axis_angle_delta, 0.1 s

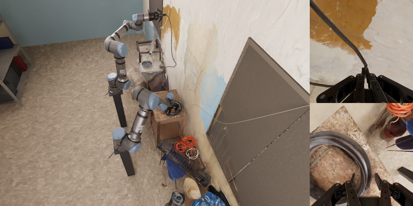R 543 -61 695, 3 4 -100, -57 -82 -5, 56. L 631 579 1478, 100 -5 4, -2 41 91, 8. Camera 125 -1174 2312, 14 62 -77, 97 -22 0

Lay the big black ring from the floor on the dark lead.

right position: -0.3 0.0 2.1; rotation: -0.66 0.75 -0.01 0.1; gripper: 5.6
left position: 0.0 0.0 0.0; rotation: 0.73 -0.59 0.34 0.1; gripper: 0.0
